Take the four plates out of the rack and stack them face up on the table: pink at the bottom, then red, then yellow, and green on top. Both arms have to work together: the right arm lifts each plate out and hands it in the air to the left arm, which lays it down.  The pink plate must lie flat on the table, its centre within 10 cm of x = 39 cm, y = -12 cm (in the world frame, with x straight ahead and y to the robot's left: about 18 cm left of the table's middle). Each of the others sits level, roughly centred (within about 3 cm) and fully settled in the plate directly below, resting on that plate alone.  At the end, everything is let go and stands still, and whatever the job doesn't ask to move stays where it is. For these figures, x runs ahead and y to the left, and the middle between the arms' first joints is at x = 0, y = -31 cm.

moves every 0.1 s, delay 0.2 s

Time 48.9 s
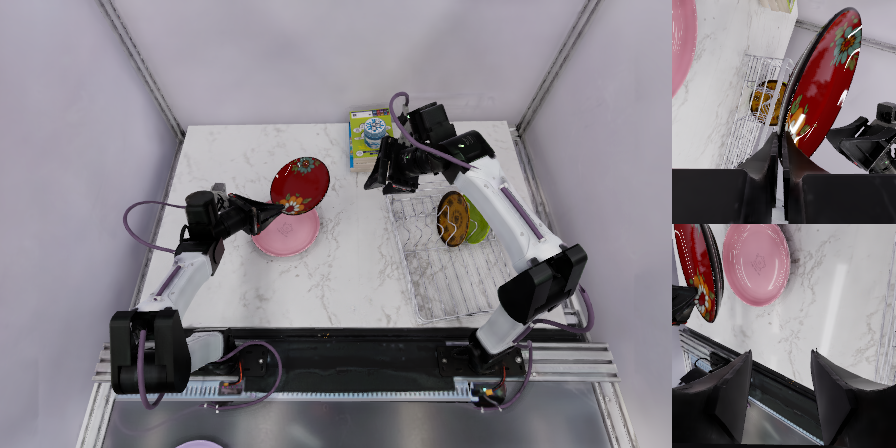C560 R515673377452579537587549507045 L456689376564532570511406533003

R557524497500501477500 L476530492490505516498
R558525497499501477500 L478533491490505515498
R557525497499501477500 L480533491490505515498
R557523498499501477500 L484537492492504512498
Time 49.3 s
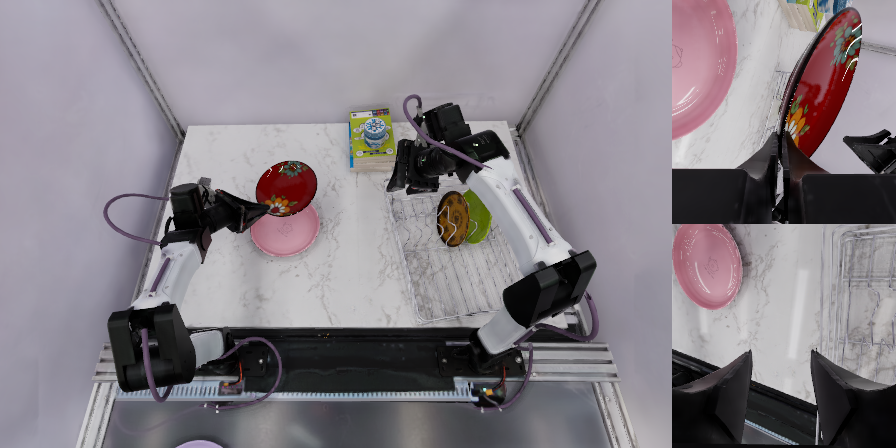C560 R528677378466585541594534508045 L447692377557544569527410535003

R557522497500501477500 L487540494493503510498
R557521497500501477500 L490544494493502508498
R557520497500501478500 L494546493493502505498
R552517499500501479500 L498546492494501503498
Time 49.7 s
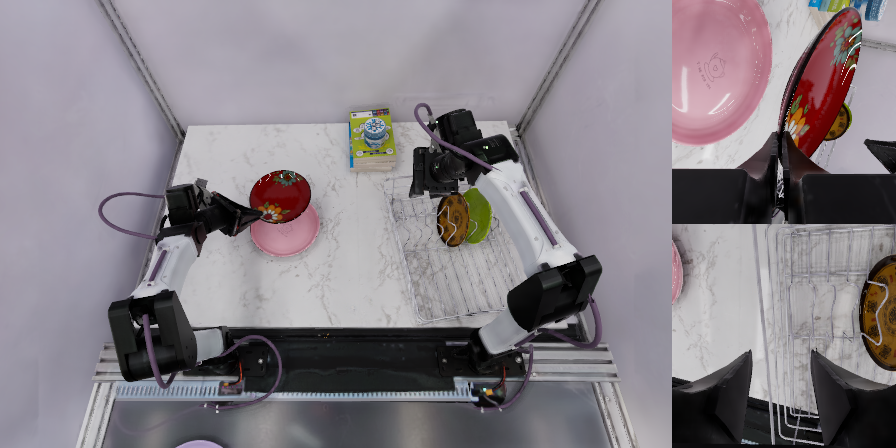C560 R542683378483589542598516508045 L442699377554552566537415537003

R547515500500501482500 L500542491495501502498
R540512502501501484500 L500535492496501502498
R531508502501501488500 L501526493497501501498
R527506502501501489500 L501521493497501501498
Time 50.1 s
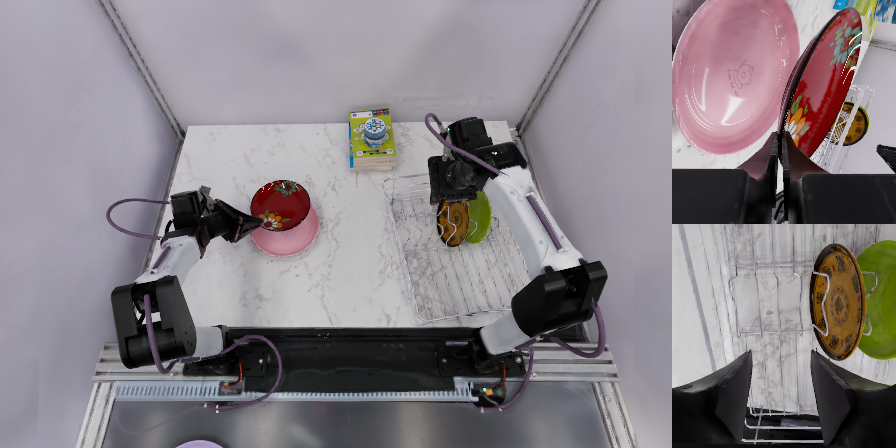C560 R554688377498591542600499507045 L441708377553555565540417539003

R524505502501501490500 L501519492496501500498
R523506501500502491500 L501518491495501500498
R523506501500502492500 L502519490494501500498
R522505501500502493500 L502518489493501500498
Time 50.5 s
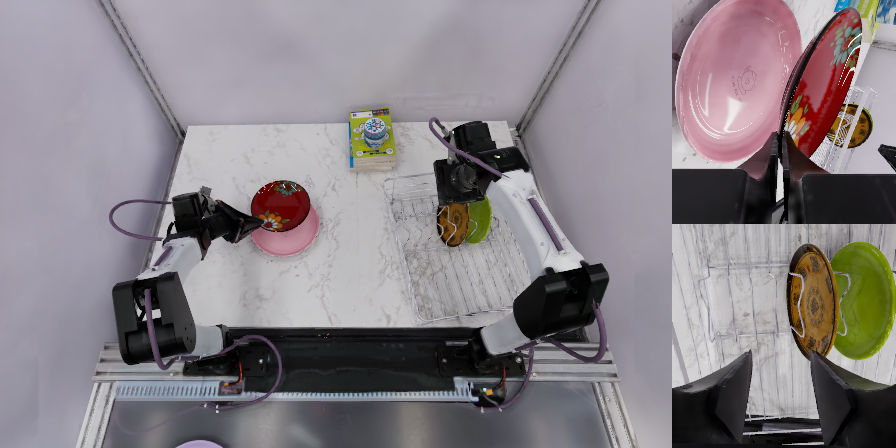C560 R559690377504590544599491508045 L441709378552554566541416537003

R521504500500502493500 L502516490494500500498
R520504500500502493500 L502511493495500500498
R518503500499502493500 L501507495497500500498
R516503500499502494500 L501503497
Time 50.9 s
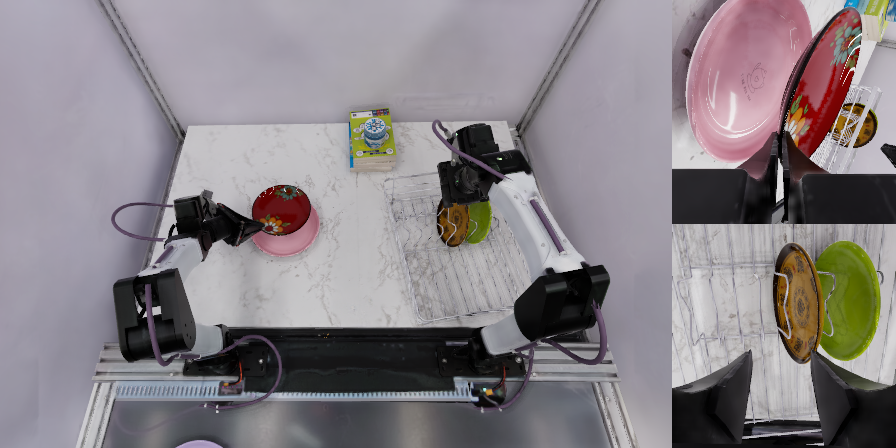C560 R563691377508589545599487508045 L441713376552556564541417539003

R514502500499502495500 L501502497
R512502499499503496500 L501501498
R511503499498503497500 L501501498
R511503498498503497500
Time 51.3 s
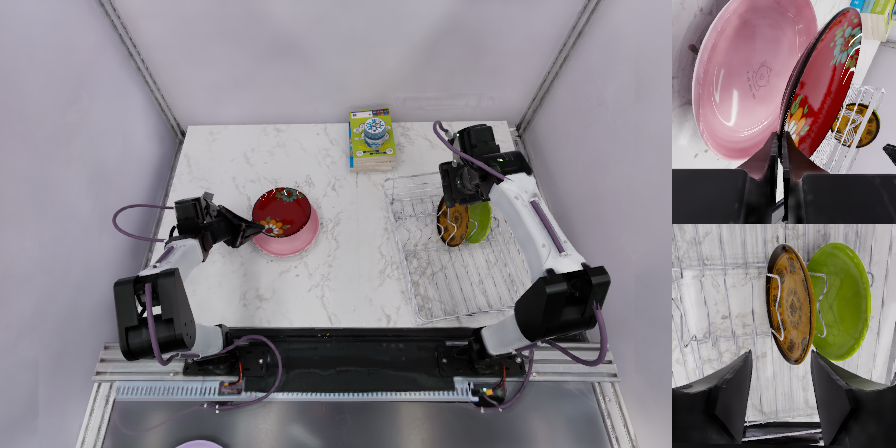C560 R564692378510588546598485508045 L441714376552557563541418540003

R511503498498503497500
R509503498498502497500
R506503498498501498500
R503503498
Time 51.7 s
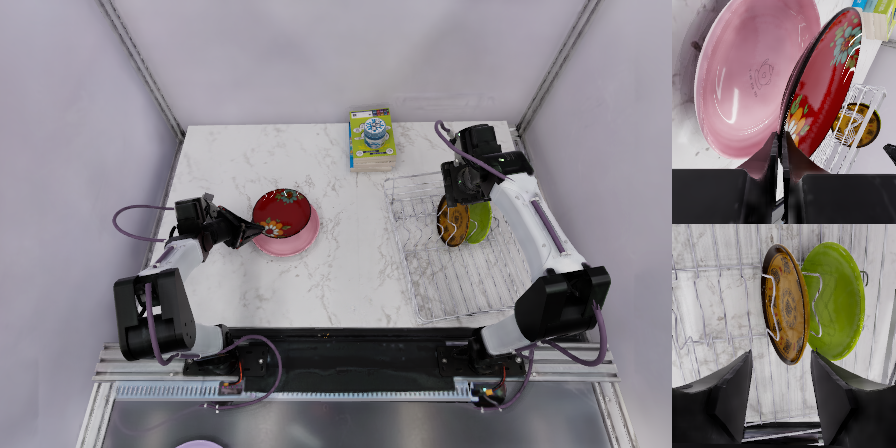C560 R566692378512588546598483507045 L441714375552558563541418541003

R502503498
R501503498
R500503498
R499502498
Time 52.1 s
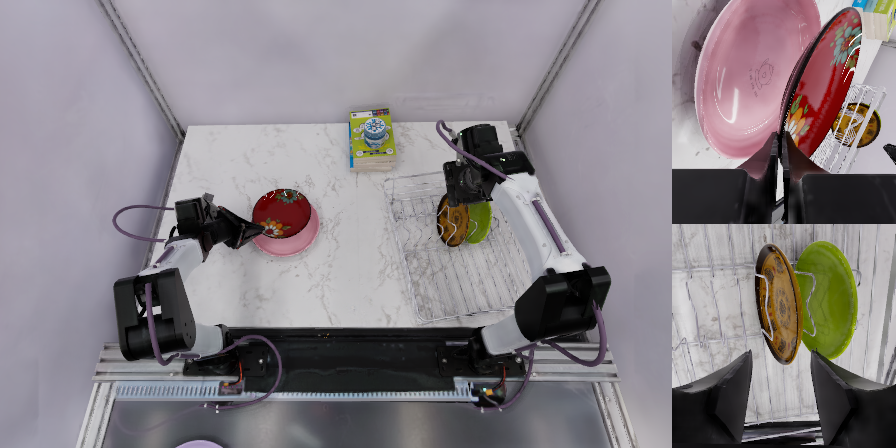C560 R567692378513588545598482506045 L441714375552558563541418541003

R499502499
hold
hold
hold
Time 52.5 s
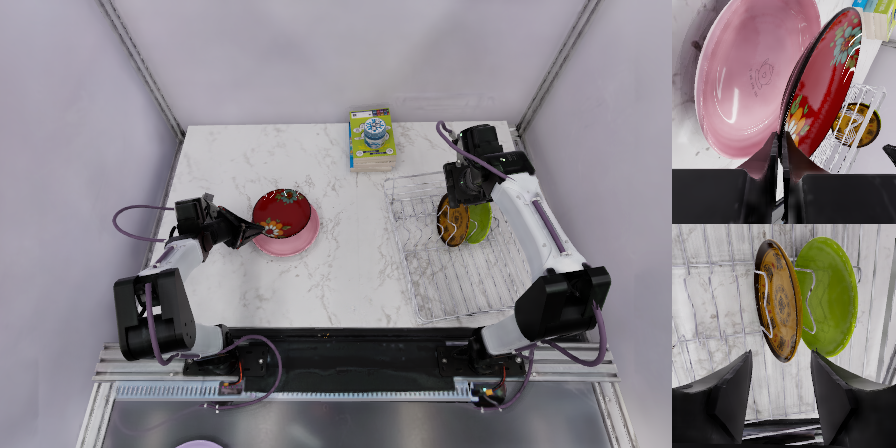C560 R567692377514589544598482506045 L441714375552558563541418541003

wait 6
R504503500 L500507499498500501498
R510506499 L501515498497500503498
R513517500 L501525498496500504498
R513524503 L502533497495500504498
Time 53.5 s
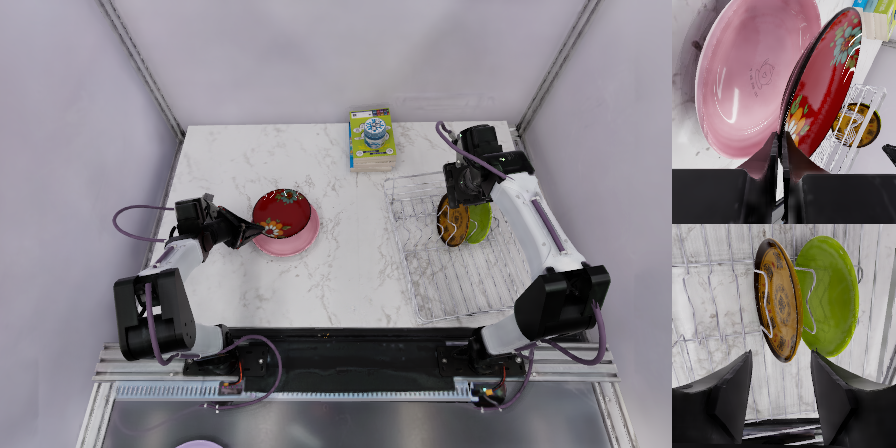C560 R568693377514589543598482506045 L441714375552558563541419541003

R508529509504499502500 L502534500497501504498
R503530515506498503500 L501529502500501503498
R501527520507498503500 L500518506503501503498
R500525523508498503500 L500511508504501502498
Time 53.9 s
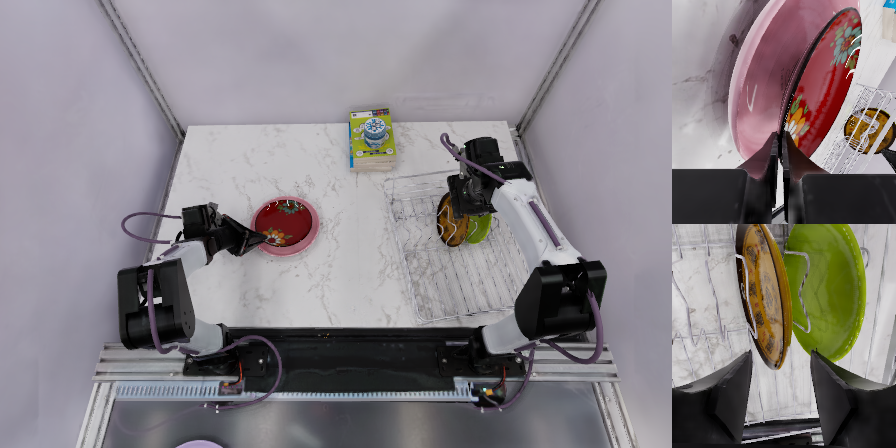C560 R572704375515591538598481506045 L441724373550564559542423548003

R499519524507498502500 L501505508504502502498
R499515521506499502500 L501503507504502501498
R498506517506499502500 L502501504503502501514
R499501513505499502500 L502500504502502501509
